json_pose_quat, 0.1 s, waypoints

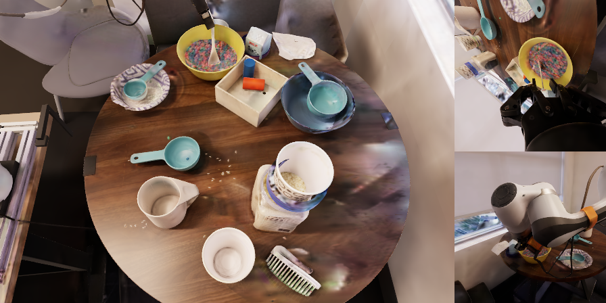R 669 294 112, 39 -53 -76, 0 82 -57, 41. Camera 669 -330 619, 4 45 -89, 100 -6 1
{"arm": {"position": [0.669, 0.294, 0.112], "rotation": [0.189, -0.058, 0.936, -0.292], "gripper": 0.041}}

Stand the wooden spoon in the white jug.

{"arm": {"position": [0.678, 0.295, 0.111], "rotation": [0.204, -0.061, 0.934, -0.288], "gripper": 0.040}}
